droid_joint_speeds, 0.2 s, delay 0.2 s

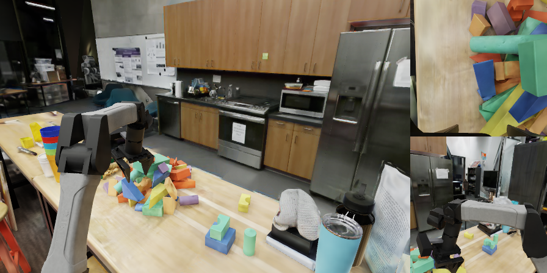R joints 20 120 118 -77 -16 -54, 394 155 156, 8 32 -94, 97 -25 0, 68. Camera -136 -382 556, 85 42 -33, 45 -89 1

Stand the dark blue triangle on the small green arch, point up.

[0.10, 0.20, 0.25, -0.02, -0.03, -0.11, 0.08]
